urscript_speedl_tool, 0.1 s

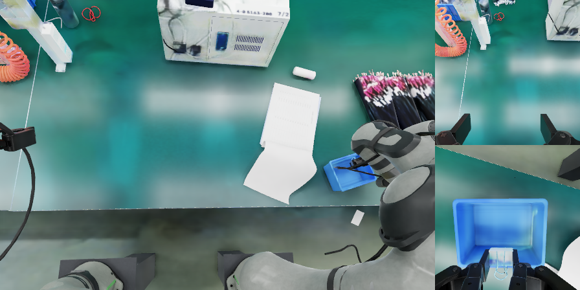R 578 921 218, -1 100 0, -95 -1 -30, 31. L -366 546 181, -1 86 50, 100 0 3, 88. Camera 1047, 8 96 29, 100 -8 0

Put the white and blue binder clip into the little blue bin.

speedl(in_tool([0.005, -0.017, 0.119, 0.00, 0.00, 0.00]), a=5) # right
rq_move(254) # right
speedl(in_tool([0.000, 0.000, 0.000, 0.00, 0.00, 0.00]), a=5) # left
rq_move(0) # left
